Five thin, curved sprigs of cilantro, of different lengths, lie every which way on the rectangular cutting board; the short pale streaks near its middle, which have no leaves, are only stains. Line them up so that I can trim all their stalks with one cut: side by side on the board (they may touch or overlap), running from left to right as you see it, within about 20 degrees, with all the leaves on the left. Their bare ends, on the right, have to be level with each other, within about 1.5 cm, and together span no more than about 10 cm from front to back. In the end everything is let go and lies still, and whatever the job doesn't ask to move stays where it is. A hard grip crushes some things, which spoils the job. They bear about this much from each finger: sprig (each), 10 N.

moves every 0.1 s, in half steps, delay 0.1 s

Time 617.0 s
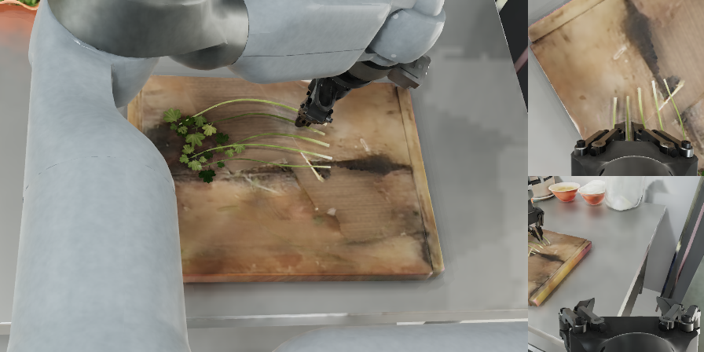C561 R657677338465559572590498545090e633657211 L547714387486598514465508407011e486604334

L490458500498498500519
L478432501498498500519
L444412500498498498513
L415406486494500496500
L383402481492500496500e383406471
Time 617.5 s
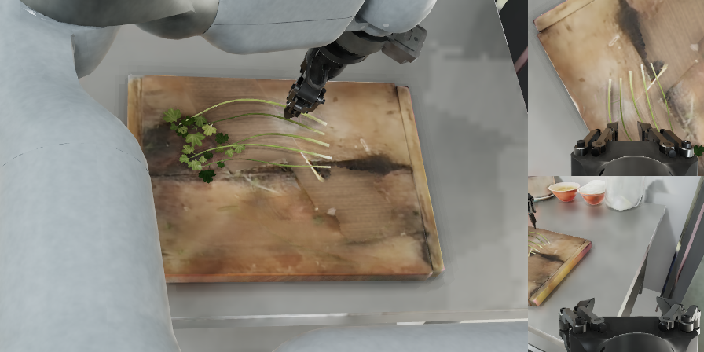C561 R657677338465559572590498545090e633657211 L535698385487599510466505406029e475594332

L371400474490500494500e382400457
L379410481494500496500
L399420482494500498500
L445450484
L470470497e487456485
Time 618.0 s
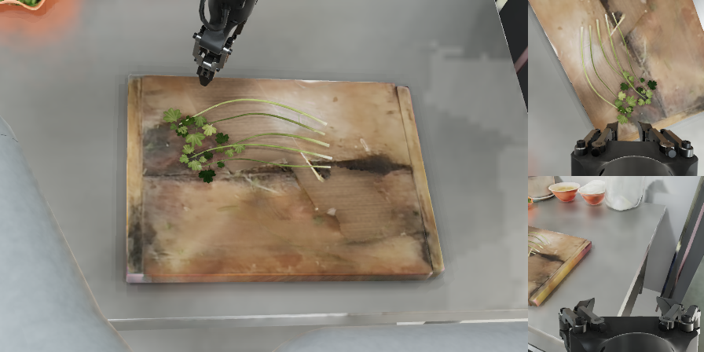C561 R657677338465559572590498545090e633657211 L509678380491600503467500406029e453578323

L490490496e502468496
L492492504
hold
hold
L500498504
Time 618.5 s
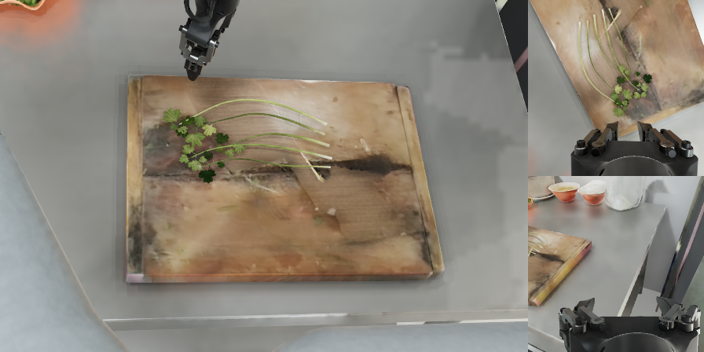C561 R657677338465559572590498545090e633657211 L508677379491600503467500406029e451574322

L500498504
L500498502
hold
hold
hold
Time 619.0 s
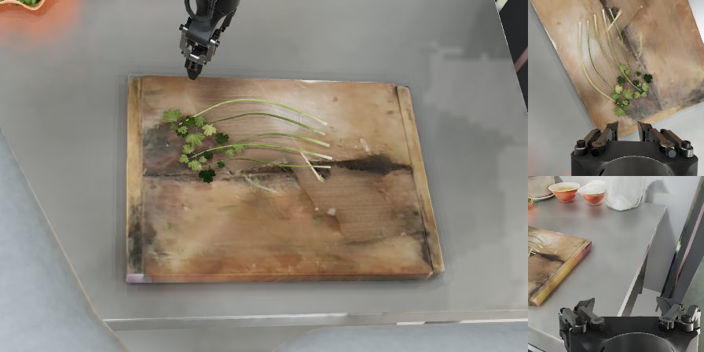C561 R657677338465559572590498545090e633657211 L508677379491600503466500406029e451573322

hold
hold
hold
hold
hold
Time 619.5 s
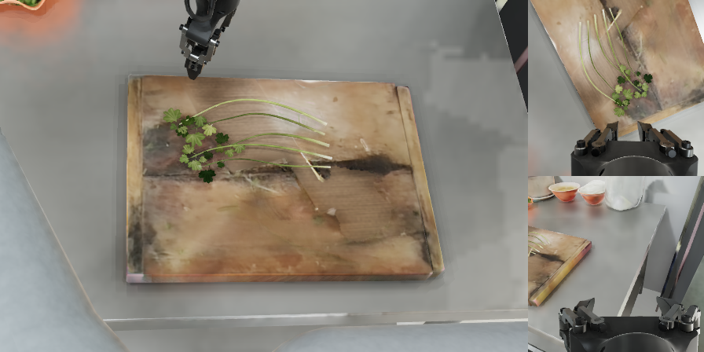C561 R657677338465559572590498545090e633657211 L508677379491600503466500406029e451573322

done
